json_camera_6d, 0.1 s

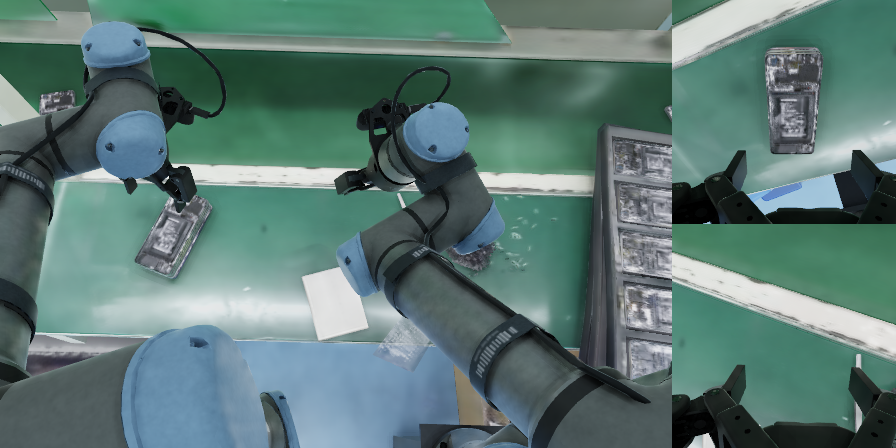R 59 -72 937, -23 14 96, 94 -22 26, 88. L -306 -41 875, -11 57 81, 93 35 -12, 88. Camera 958, 1 -36 -93
{"right": {"position": [0.059, -0.072, 0.937], "rotation": [-0.249, -0.965, 0.082, 0.940, -0.220, 0.259], "gripper": 0.088}, "left": {"position": [-0.306, -0.041, 0.875], "rotation": [0.348, -0.742, 0.573, 0.931, 0.345, -0.117], "gripper": 0.088}}

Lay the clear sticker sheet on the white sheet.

{"right": {"position": [0.063, -0.017, 0.923], "rotation": [-0.068, -0.981, 0.183, 0.978, -0.029, 0.208], "gripper": 0.088}, "left": {"position": [-0.306, -0.041, 0.875], "rotation": [0.347, -0.743, 0.572, 0.931, 0.345, -0.117], "gripper": 0.088}}
